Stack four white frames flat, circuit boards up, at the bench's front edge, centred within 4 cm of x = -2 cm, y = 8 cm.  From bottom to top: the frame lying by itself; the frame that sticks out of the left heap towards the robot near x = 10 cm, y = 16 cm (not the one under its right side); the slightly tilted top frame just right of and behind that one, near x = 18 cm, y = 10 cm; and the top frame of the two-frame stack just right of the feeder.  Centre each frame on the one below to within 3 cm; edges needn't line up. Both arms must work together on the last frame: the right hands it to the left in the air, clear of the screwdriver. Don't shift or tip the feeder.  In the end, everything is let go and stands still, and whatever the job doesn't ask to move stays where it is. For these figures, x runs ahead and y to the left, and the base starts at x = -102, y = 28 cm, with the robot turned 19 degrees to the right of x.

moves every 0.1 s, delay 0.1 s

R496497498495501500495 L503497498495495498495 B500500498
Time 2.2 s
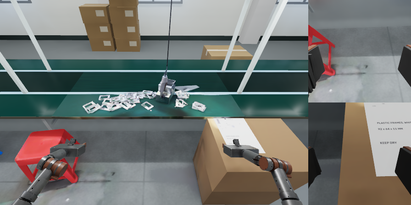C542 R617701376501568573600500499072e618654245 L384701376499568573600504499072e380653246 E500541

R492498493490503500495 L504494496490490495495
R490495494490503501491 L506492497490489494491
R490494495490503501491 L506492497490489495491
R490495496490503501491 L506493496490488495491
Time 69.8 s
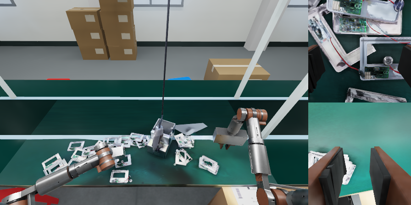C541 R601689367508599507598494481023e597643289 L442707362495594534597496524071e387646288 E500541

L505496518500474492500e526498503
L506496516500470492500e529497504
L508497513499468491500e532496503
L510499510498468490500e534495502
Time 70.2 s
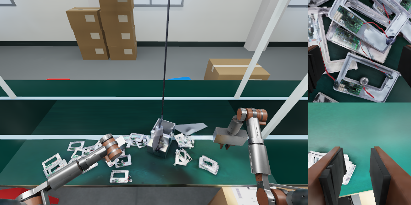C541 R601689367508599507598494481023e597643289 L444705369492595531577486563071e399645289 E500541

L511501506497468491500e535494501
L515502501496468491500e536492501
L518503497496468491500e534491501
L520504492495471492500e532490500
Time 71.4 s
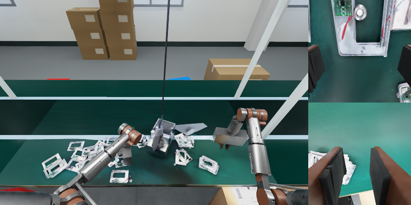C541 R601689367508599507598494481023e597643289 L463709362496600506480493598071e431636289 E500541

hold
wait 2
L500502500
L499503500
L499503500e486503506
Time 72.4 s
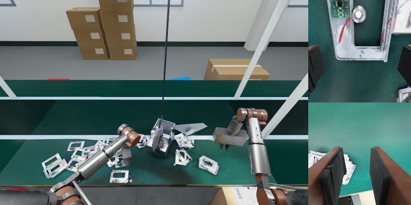C541 R601689367508599507598494481023e597643289 L462711363496600506479493597071e426637292 E500541

L499502500e485501509
L500502500e482501511
L499502501
L499502501
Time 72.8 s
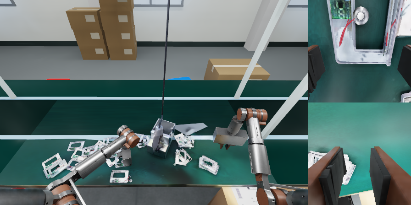C541 R601689367508599507598494481023e597643289 L462713362496600506478493597071e421638294 E500541

L500502500
L500502500e492500505
L500502500e490499506
L498502501
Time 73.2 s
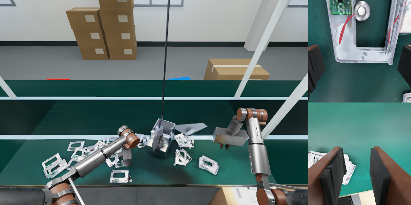C541 R601689367508599507598494481023e597643289 L462714362496600506478494597071e420637295 E500541

hold
L500502500
hold
hold
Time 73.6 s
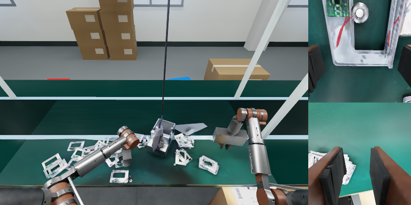C541 R601689367508599507598494481023e597643289 L462714362496600506479493597071e419637296 E500541

Le496500503
Le495500503
hold
hold
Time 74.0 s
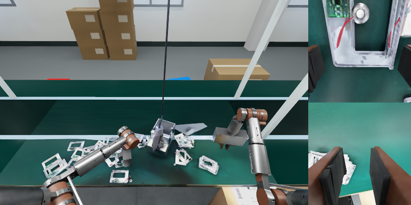C541 R601689367508599507598494481023e597643289 L462715362496600506479493597071e418637296 E500541

hold
L501501500
L501502501
L500503501
L500503501
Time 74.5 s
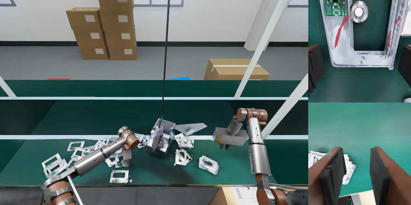C541 R601689367508599507598494481023e597643289 L462715363496600506479493597071e418637297 E500541

L500502500
L500502500
L500501500500500501495
L501500500500500501495
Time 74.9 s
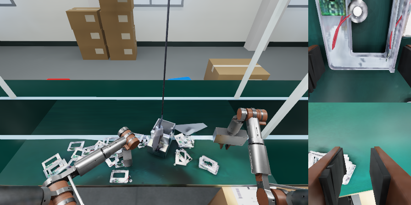C541 R601689367508599507598494481023e598643289 L462716363496600506479493598069e418637297 E500541

L501499500501500500491
L500499500501499500491e495501501
L500500500500500500491
L499500500500500500495
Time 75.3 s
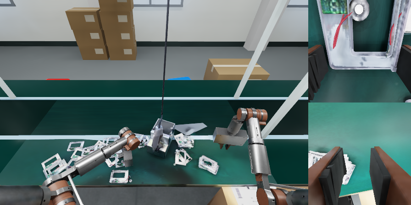C541 R601689367508599507598494481023e598643289 L463716363495600507479492597065e418637297 E500541

L500500500500500500495
L500495499500500500495
L501490499500500500506
L501489498
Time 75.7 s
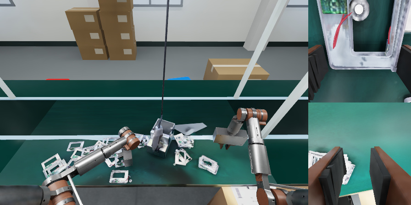C541 R601689367508599507598494481023e597643289 L462715363495600507479492597065e418637298 E500541

L501487497
L501487497
L501487497
L501493499
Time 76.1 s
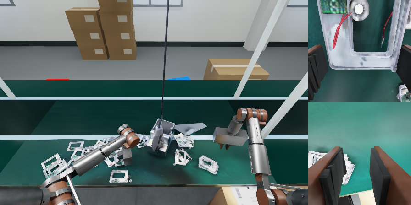C541 R601689367508599507598494481023e597643289 L463709362495600507479493597065e418637297 E500541

hold
hold
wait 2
L499500494500502500500e496503496
L498501478499506500500e490512485
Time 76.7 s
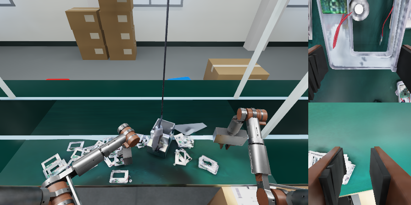C541 R601689367508599507598494481023e597643289 L463708361495600507479492598065e417638296 E500541

L497503461498511499500e483519474
L496502451498514499500e479522467
L496502450498513499500e481519468
L498502465498508499500e487512478
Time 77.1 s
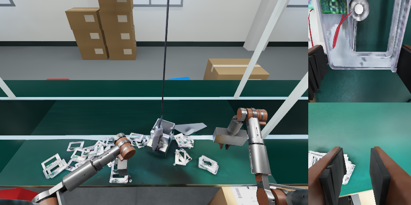C541 R601689367508599507598494481023e597643289 L461708345497600505495495600065e411645287 E500541

L499501486499503500500e495504492
L500500497
hold
hold
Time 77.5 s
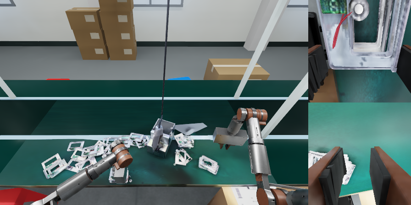C541 R601689367508599507598494481023e597643289 L461709338498600504500496600065e408647282 E500541

hold
L500503500
L500507500
L499508500
L500507500
L500504500e494499504
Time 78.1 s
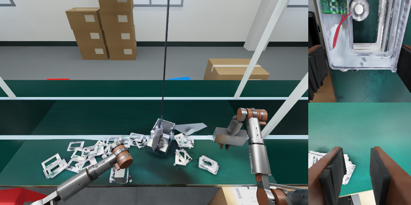C541 R601689367508599507598494481023e597643289 L461711339498600504500496600065e408647282 E500541

L500503500e493499505
L499504500
L499502500500500499514
L500500500500500499506
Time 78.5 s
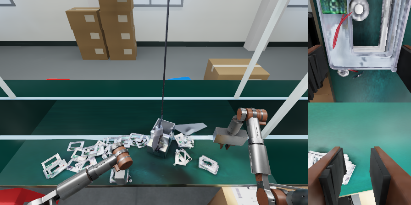C541 R601689367508599507598494481023e597643289 L461713339498600504501496600067e406647283 E500541

hold
hold
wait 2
L500494499
L500488499
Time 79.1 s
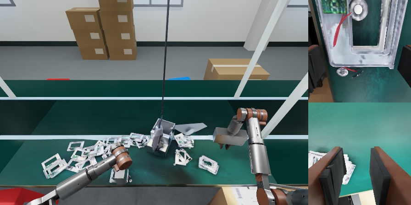C541 R601689367508599507598494481023e597643289 L461713339499600504501496600071e406647283 E500541

L500491500
L500491500
L501487499
L501491500
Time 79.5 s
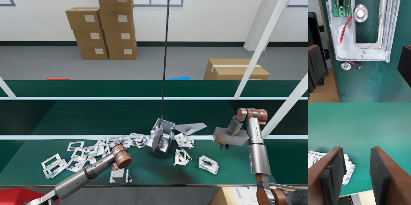C541 R601689367508599507598494481023e597643289 L460709338498600504501496600071e406647283 E500541

L500497501
hold
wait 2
L509484500499499496500e504498502
L524455499496499487500e509496505
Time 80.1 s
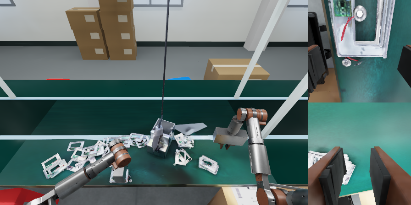C541 R601689367508599507598494481023e597643289 L461706338500600504501496600071e406647284 E500541

L526450500497500486500e510495506
L513474502499500493500e505497503
L503494501
hold
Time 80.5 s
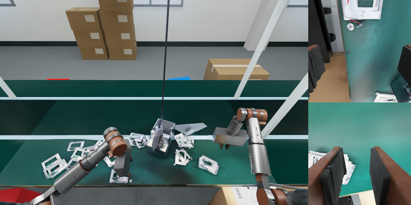C541 R601689367508599507598494481023e597643289 L469691338514599500500500600071e409646285 E500541

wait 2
R490505502499501501500e494498501
R464519507498502501500e477494504
R433531510498502501500e459488505
R409534507e448483504
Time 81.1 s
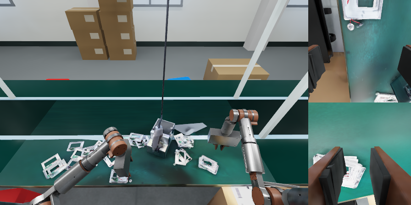C541 R591695369508600505597494478023e591641290 L469691338513599500500500600071e409646285 E500541

R402529503501498500500e448480503
R412521497501496500500e457480502
R442510496501497500500e472486501
R476501498e489494500
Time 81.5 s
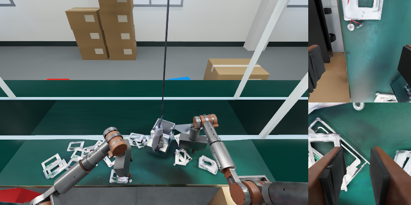C541 R554707370507600506598494481023e572635292 L469691338513599500500500600071e409646285 E500541

R494499499
R500500500
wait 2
R500501500
R500503500499500501500
R501504500
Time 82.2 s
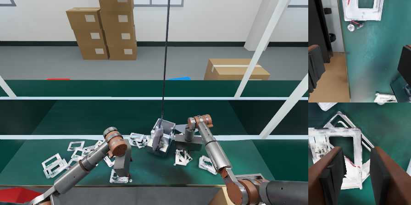C541 R550708370507600507598494481023e570633292 L469691338513599500500500600071e409646285 E500541

R501504501500499501500e513503504
R500504500e515504505
R503503501
R502503501500500501500
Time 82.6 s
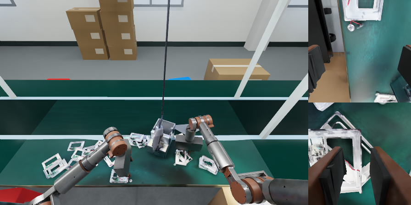C541 R551709370506600507598496482023e574634293 L469691338513599500500500600071e409646285 E500541

R500502500
R500501500
R500502500e509500505
R500503500e511500505
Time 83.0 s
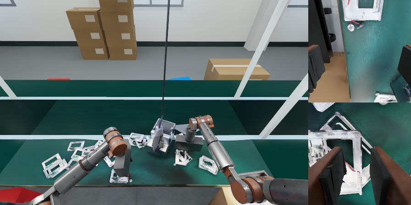C541 R551710371505600507598497482023e575634293 L469691338513599500500500600071e409646285 E500541

R502502501
R501502500
R500502500
R500502500
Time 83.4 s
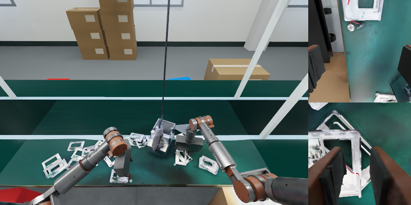C541 R551711371505600506598497482023e577635294 L469691338513599500500500600071e409646285 E500541

R500502500
R500503500e507499505
R501503500e508499505
R502501501
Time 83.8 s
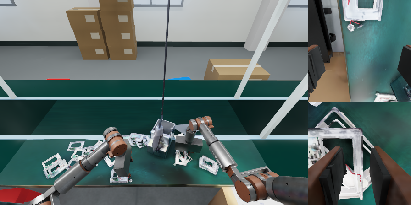C541 R551712370504600506598497482023e579635295 L469691338513599500500500600071e409646285 E500541

hold
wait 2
R500501499499499501500
R500502499499499502500
R500504500
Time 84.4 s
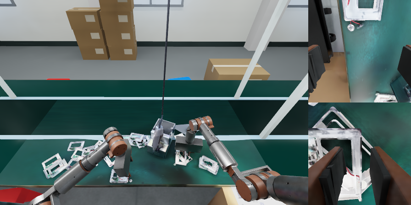C541 R551713370504600506598497482023e580635295 L469691338513599500500500600071e409646285 E500541

R500506500
R500504500
R500502500
R500501500499500501495
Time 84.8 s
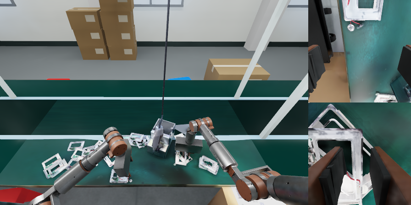C541 R551715370503600506598498483023e580635296 L469691338513599500500500600071e409646285 E500541

R500500499499500500495e505499503
R500500500500500500491
R501500501500499500491
R501500499500500500494
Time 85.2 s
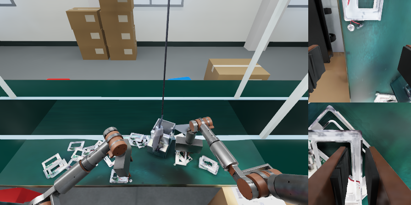C541 R551715371503600505598498482012e581635296 L469691338513599500500500600071e409646285 E500541

R499499500500500500495
R499500500500499500495
R500500500500500500495
R501500499500500500495
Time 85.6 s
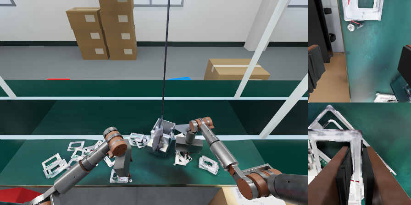C541 R551715371503600505598498483010e581635296 L469691338513599500500500600071e409646285 E500541

R500494500500500500506
R499490500
R500488498
R500488494
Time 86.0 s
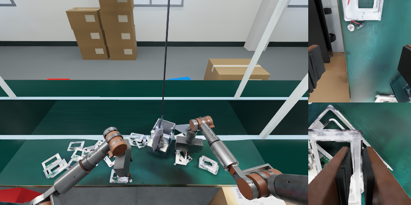C541 R551712370503600505598498482010e581635296 L469691338513599500500500600071e409646285 E500541

R500489493
R501489494
R500494497
hold
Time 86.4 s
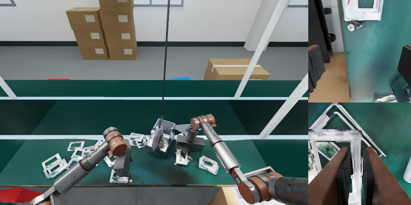C541 R551707368503600505598498483010e582636294 L469691338513599500500500600071e409646285 E500541

hold
hold
R499500496500501500500e500502497
R495500489500506501500e496504490
R489500480500511501500e491507483
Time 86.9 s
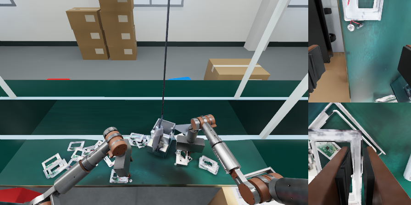C541 R551707367503600505598498480010e581637292 L469691338513599500500500600071e409646285 E500541

R485501471499515501500e488508476
R483500465499518501500e486509471
R483498462499521501500e484509467
R485495461499523502500e484507465
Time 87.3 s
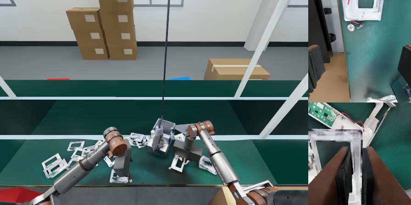C541 R545707354503600504590499456010e576641282 L469691338513599500500500600071e409646285 E500541

R487494461498523502500e485506465
R489494463498523501500e485503467
R492494469499520501500e488502472
R494495476499514501500e491501478
